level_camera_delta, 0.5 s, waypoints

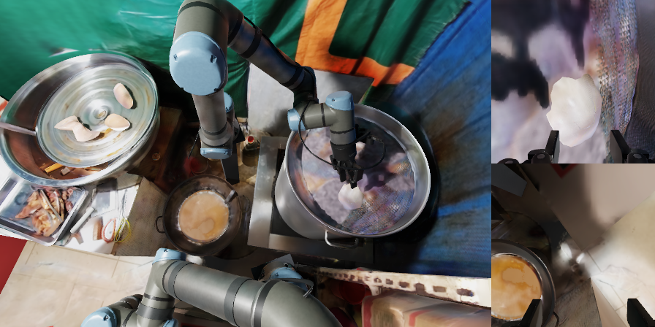R -316 917 -136, 1 100 0, -71 1 -71, 76. L 364 824 252, 31 74 -59, 34 -67 -66, 49. Camera 1749, 0 93 36, 100 0 0

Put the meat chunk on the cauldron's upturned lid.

R500500500500500500499 L506540494500490500500
